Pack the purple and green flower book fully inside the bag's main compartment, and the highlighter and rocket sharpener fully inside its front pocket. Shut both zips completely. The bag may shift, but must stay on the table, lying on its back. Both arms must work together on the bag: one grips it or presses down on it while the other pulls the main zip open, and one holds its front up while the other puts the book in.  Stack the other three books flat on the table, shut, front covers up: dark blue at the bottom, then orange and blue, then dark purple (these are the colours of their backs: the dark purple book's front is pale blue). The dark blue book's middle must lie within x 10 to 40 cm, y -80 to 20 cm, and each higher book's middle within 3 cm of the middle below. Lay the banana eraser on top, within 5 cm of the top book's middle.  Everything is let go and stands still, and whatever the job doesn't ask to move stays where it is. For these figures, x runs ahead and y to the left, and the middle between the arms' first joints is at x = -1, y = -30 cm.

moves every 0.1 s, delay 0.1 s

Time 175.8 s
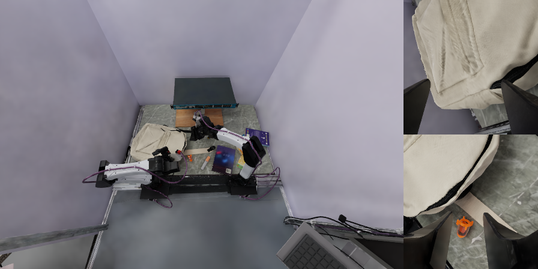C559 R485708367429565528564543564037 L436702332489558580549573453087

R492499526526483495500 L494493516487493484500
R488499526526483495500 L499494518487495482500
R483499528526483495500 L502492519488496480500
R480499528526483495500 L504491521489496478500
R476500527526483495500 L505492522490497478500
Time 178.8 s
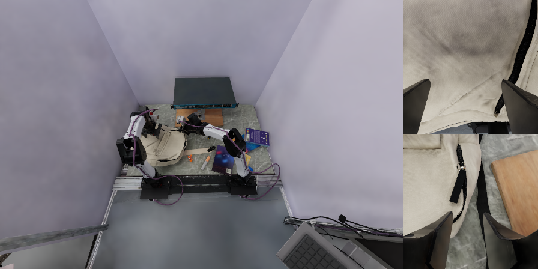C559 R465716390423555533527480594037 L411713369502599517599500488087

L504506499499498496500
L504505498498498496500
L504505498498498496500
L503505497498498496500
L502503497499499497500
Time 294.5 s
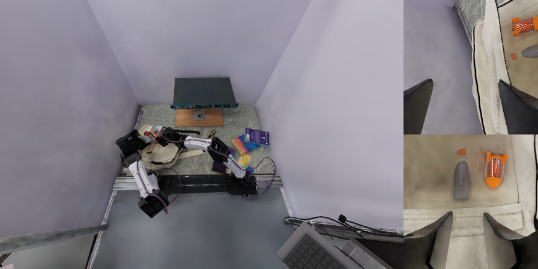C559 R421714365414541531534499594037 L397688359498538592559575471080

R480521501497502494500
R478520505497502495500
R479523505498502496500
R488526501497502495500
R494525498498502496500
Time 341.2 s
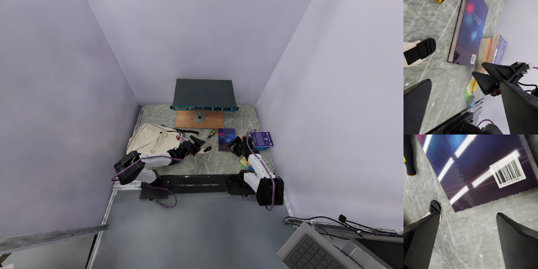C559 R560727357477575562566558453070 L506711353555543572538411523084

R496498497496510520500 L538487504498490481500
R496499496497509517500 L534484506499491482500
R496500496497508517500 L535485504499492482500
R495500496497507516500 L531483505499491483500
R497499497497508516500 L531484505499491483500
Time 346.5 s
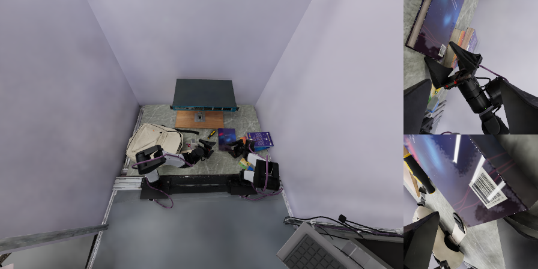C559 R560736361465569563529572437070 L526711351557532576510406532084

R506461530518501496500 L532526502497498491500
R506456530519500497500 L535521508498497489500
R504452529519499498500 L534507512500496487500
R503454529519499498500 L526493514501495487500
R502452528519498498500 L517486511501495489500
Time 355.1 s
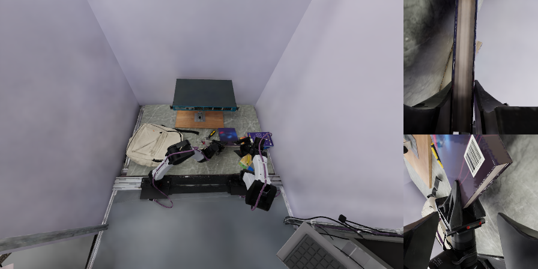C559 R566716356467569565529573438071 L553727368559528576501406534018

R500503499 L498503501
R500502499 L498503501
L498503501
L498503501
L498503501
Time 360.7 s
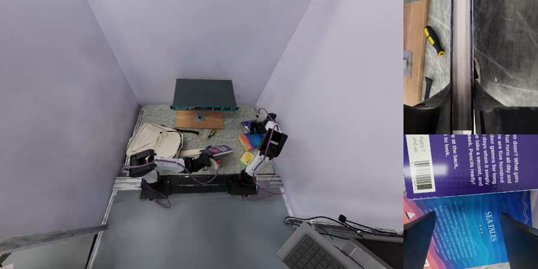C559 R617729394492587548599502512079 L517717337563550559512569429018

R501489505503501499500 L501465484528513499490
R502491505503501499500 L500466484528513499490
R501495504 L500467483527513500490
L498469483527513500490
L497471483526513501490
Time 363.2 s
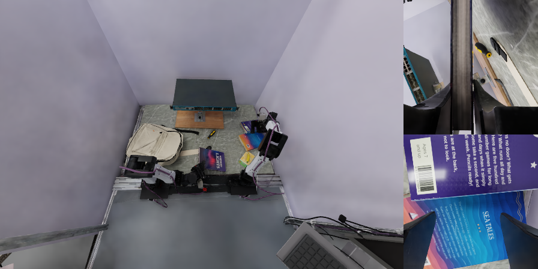C559 R618726395494586551599501511079 L509717323574536557457590500018

R500502499 L503491501500499494490
R500502499 L502496500
hold
L500503499
L500503500
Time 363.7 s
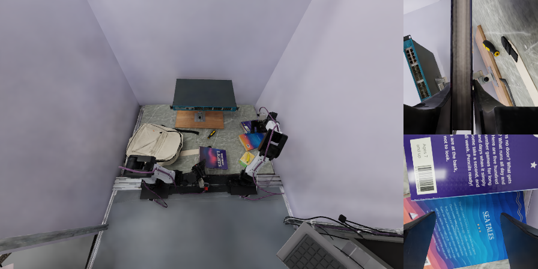C559 R618726395494586551599501511079 L510713323575530559464593499018

L500503499
L501503499
L501503499
L501503499
L501503499
L501503500
L501503500
L501502499
L501502499
L500502499
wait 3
R500508500500497500500 L501509499
R500515501500494500500 L503516497
R499522501500491500500 L504521495500501501490
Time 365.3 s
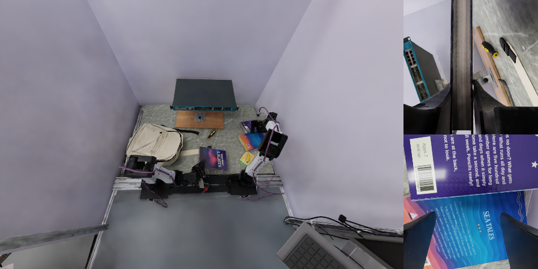C559 R617727395494586551599501511079 L510715323575531558462592499017

R499526502500489500500 L505519494
R499519502500491500500 L506514494499501495490
R501510503501494500500 L507513493499501494490
R500502512503496500500 L504510495499501496490
R498500521505497500500 L500506496
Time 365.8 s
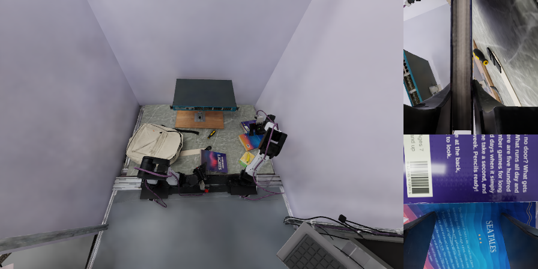C559 R617733394490587549598502518079 L512723321576532557462592500017

R497501529505497501500 L498508499495500501528
R497500534506498501500 L497512500491499503528
R495501538506498501500 L497516501487498505540
R493501537505498501500 L498518501484498506528
R494501529504499501500 L498519503483497507521
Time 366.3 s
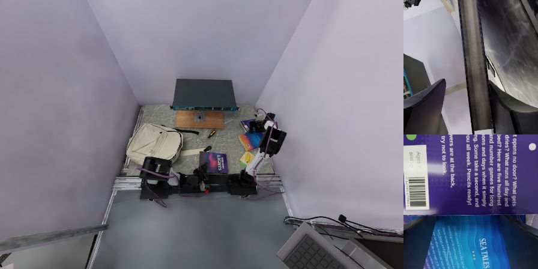C559 R617733402489584553598501519079 L513726320576534555462592495055

R495502520 L498521504482497508508
R495502510 L497523503481497509500
R495502506 L496523502481497509500
R495490496500499501481 L490518500485498507500
R496479487500499501481 L484515497488499506500
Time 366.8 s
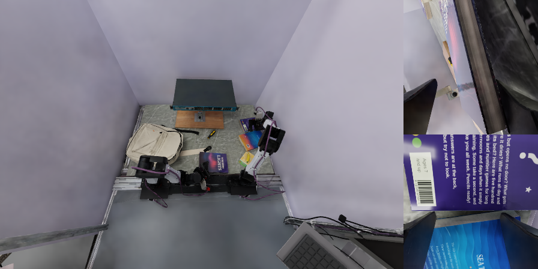C559 R617733407489582556598500520077 L513730322572547551458588478070

R496477484499499501486 L483511496492499505500
R491475470499497501500 L479511496494499505500
R487477459499495500500 L475514497495499506500
R485479451499493500500 L473516496496499507500
R491480465500494499500 L478514496496499506500
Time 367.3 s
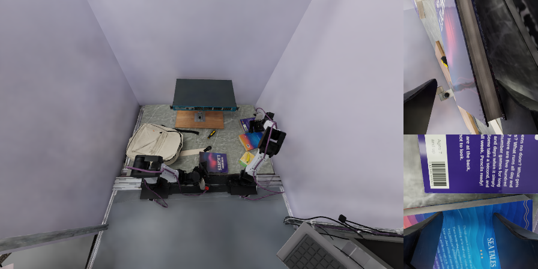C559 R614731399486584553598502521061 L510730322572549548459587472070

R491483467501494499500 L479512496497499506500
R488488464501493499500 L478512497497499506500
R484492453499492499500 L475512496497499506500
R489488466501493499500 L478512496498499506500
R495486482502495499500 L475512496498499506500
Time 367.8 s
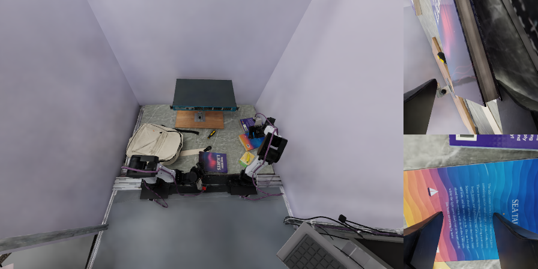C559 R609729384484585550596503526061 L506730321572550548459587472070

R498489494502496499500 L472512496498498506500
R498494495501497500500 L466499496498498506500
R498494495 L465486496498498506500
R498494495 L466476498496496504514
R498494495 L462480501493494506514
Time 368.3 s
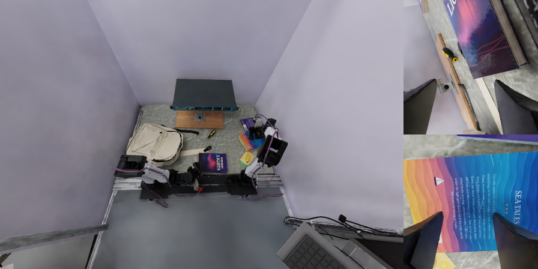C559 R609727382483584551596502529061 L501722319576545547465589471072

R498494496 L466500503493494511511
R499496498 L473508506489491510500
L479513509485489506500
L482512513482487501500
L486509514479486495500
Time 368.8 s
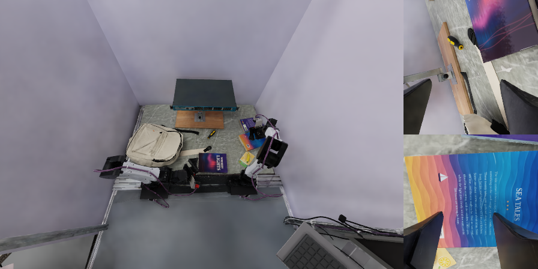C559 R608725381482584552595501530061 L494714321575545549472588461083

L491507512478486492500
L494507510477487490500
L496507509477487490500
L496506508476487488500
L498503508476487487500
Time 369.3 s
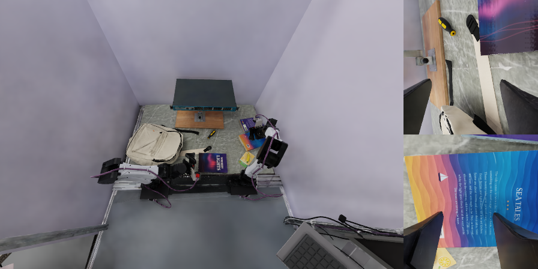C559 R608725381482584552595501530061 L492713328572544553494581441083

L499502508476487486500
L500501508476487485500
L501501508476487485500
L501501508476487484500
L502501508476487484500
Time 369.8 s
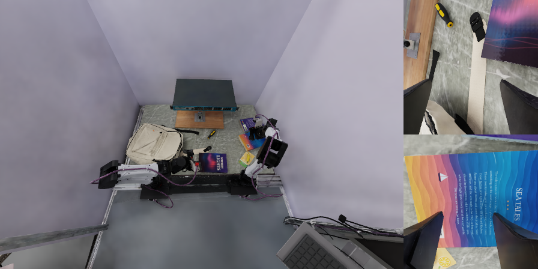C559 R608725381482584552595501530061 L491711333571542557521564426084

L502502508476487484500
L502502508476488484500
L502502508476488484500
L503501508476488484500
L504501507475488484500
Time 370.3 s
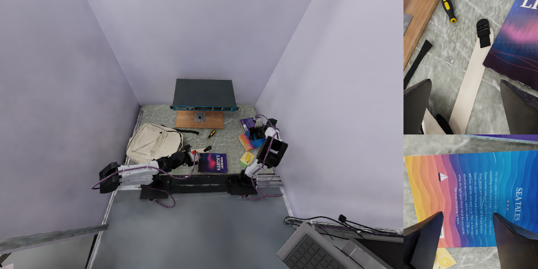C559 R608725381482584552595501530061 L491709339569539561546540421084

L504501507475488484500
L503501507475487483500
L502502507475487483500
L502502506476488484500
L502502505478489486500
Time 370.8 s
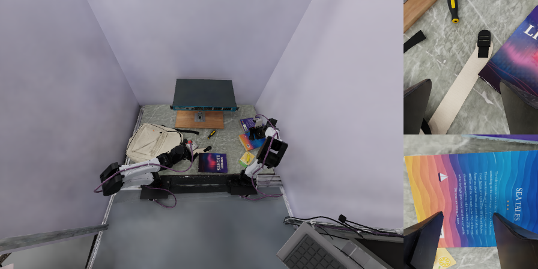C559 R608725381482584552595501530061 L492707345567538564565511425084

L503502504481491488500
L503503503482492489500
L502504503482492490500
L501503504482492490500
L501503502485494492500
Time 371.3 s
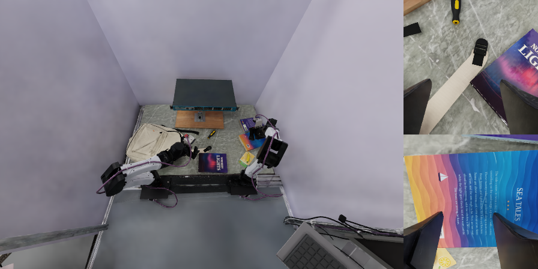C559 R608725381482584551595502530061 L492705348565538566574488434084

L501505499488497495500
L500507496490499498500
L500507496492500500500
L500507497493500501500
L499507497494500501500
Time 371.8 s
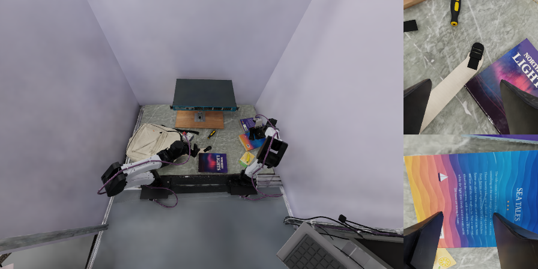C559 R608725381482584551595502530061 L493705349565537566576479438084

L499508496494500502500
L497509496495500503500
L497508497496500503500
L498505498
L498503499
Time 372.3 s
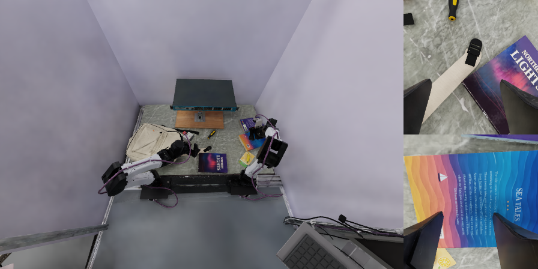C559 R609725381482584551595502530061 L493706348565541564576476439084

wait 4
L501498501
L501498501
L501498501
L501498501
hold
hold
R499509499
R499519499
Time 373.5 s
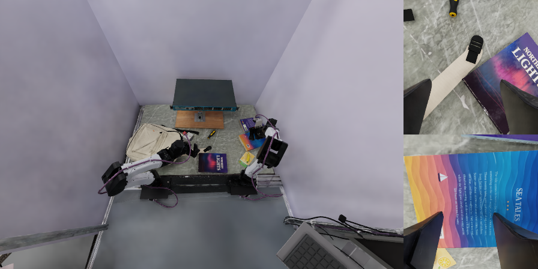C559 R609725382482584552595502530061 L492707348564543564576476440084

R499527498
R500530499
R499524497499500500500
R499518495497500500500
R496523487493500502500
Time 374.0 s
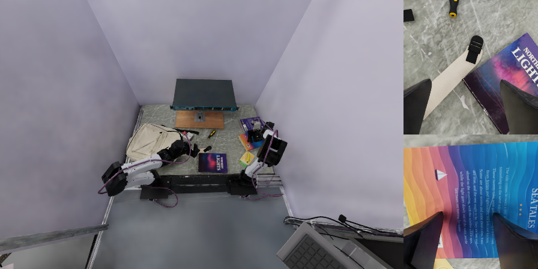C559 R608733380482584551595502530060 L492707348564542564576476440084

R493528480490500503500
R491533475488499504500
R489539470485499505500
R489538470485499505500
R488538470484499505500
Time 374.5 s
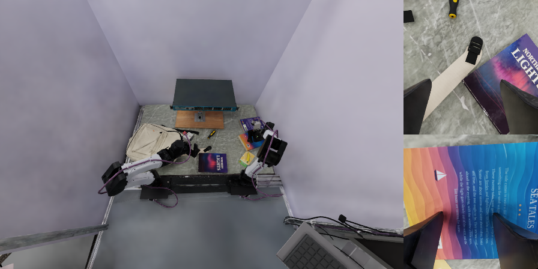C559 R608733380482584552595502530060 L493706348564542564576476440084

R479538468484500506500
R470537467484500508500
R460537466484503507500
R451537464483506507500
R442538462482508507500
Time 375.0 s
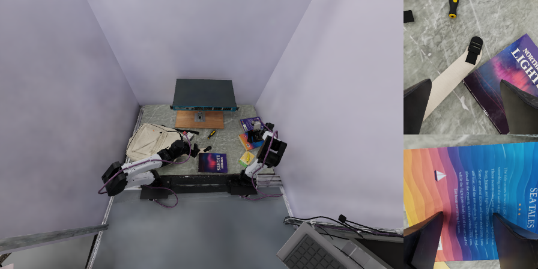C559 R607733381484582555596500528060 L493706348564542564576476440084

R449538461481505507500
R451539458479506507500
R452538455479508507500
R457538454478506507500
R452539452478505507500
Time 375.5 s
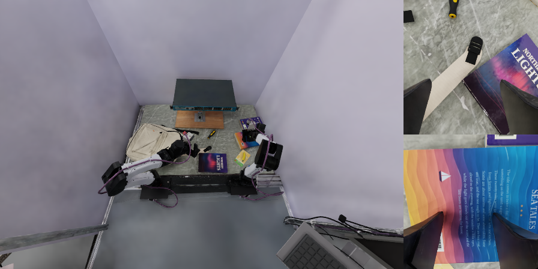C559 R596733383490578561598498520059 L493706348564542564576476440084

R462539452477504507500
R457539451477505506500
R463539451476503506500
R458539450476504505500
R466539450476502505500
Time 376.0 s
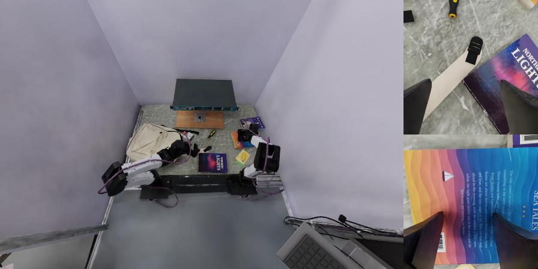C559 R588733383493577563599499513059 L493706348564542564576476440084

R461539449477503504500
R458540450477503503500
R463539450477502503500
R461540450477503502500
R463540451477504501500
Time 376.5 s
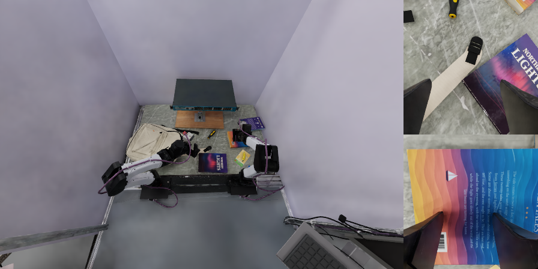C559 R577733384495576565600499508059 L493706348564542564576476440084

R460540451478504500500
R462540451478503500500
R470540452478504499500
R482540452478503499500
R485540453478502499500
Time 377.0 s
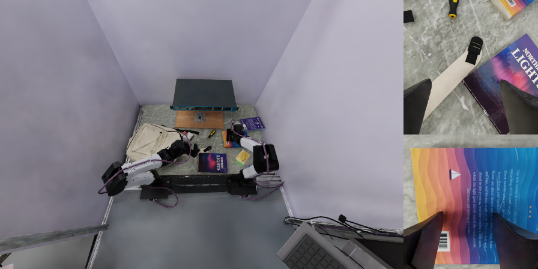C559 R566733383499575566600500502059 L493706348564542564576476440084

R486540453477501499500
R485540454477500498500
R484540454477499498500
R484540454477498498500
R485540454477497498500
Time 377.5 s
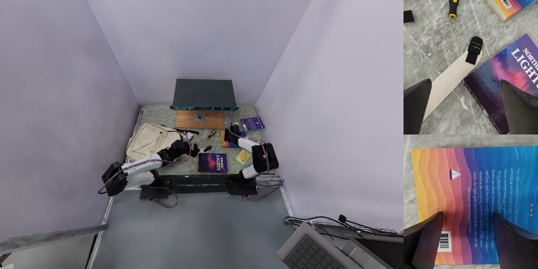C559 R562733384502574567600500496059 L493706348564542564576476440084

R486540454477497498500
R488540454477496498500
R491540453476495498500
R493540453476495498500
R493540453476494498500
